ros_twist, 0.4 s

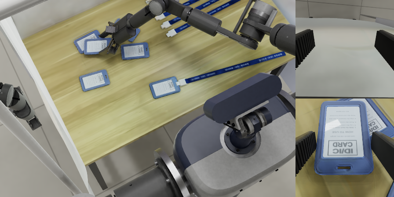R 663 84 38, 29 56 -77, 89 -46 0, 67. L 455 422 226, 25 -2 -97, 97 6 25, 74. Camera -137 310 1518, 32 -17 -93, -48 -88 0

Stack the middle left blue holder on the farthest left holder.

right_twist: {linear: {x: 0.080, y: 0.028, z: -0.003}, angular: {x: 0.04, y: -0.08, z: -0.68}}
right_gripper: {position: 0.057}
left_twist: {linear: {x: 0.000, y: 0.000, z: 0.000}, angular: {x: 0.00, y: 0.00, z: 0.00}}
left_gripper: {position: 0.074}
